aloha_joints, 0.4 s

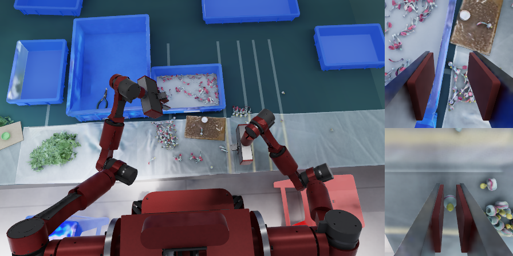R joints 136 -74 -124 -94 42 123 -49, 376 -253 29, 0 -1 -100, 100 1 0, 10. L joints -127 -112 109 -85 -21 106 42, 565 73 165, 7 -52 -85, -98 -18 3, 30. Camera 53 -10 1284, 34 -2 -94, -5 -100 1
[-2.209, -1.959, 1.908, -1.476, -0.371, 1.850, 0.730, 0.32, 2.371, -1.287, -2.162, -1.644, 0.727, 2.142, -0.856, 0.11]

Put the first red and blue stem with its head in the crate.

[-2.117, -2.047, 2.037, -1.371, -0.426, 1.752, 0.911, 0.32, 2.301, -1.195, -1.869, -1.722, 0.995, 2.109, -0.920, 0.00]
